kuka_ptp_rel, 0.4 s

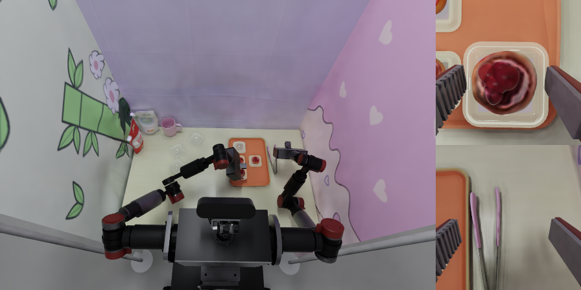R joints 139 -97 -79 -112 -13 124 -15, 470 -327 117, 57 -2 -82, -4 -100 0, 70. L joints -133 -119 149 -78 -33 96 12, 366 -105 59, 1 -42 -91, -100 -3 0, 59. Camera -119 31 1220, 49 -1 -87, 1 -100 2

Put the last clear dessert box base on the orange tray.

L: PTP_REL {A1 2.55, A2 0.72, A3 1.55, A4 1.80, A5 1.41, A6 -3.19, A7 1.13}
L: GRIP(57.6)
